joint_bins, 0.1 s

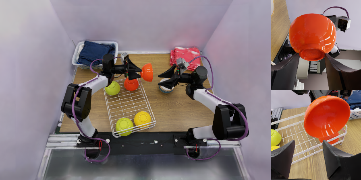R joints 6 82 42 52 -77 17, 299 -106 252, 13 99 6, 99 -12 -10, 56. L joints -18 103 65 32 65 -87, 349 13 252, 11 -99 -5, 5 -4 100, 52. Camera -112 45 855, 49 -1 -87, -1 -100 0

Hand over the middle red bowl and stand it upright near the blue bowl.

131 128 128 124 130 124 167 128 128 128 129 128 127 118
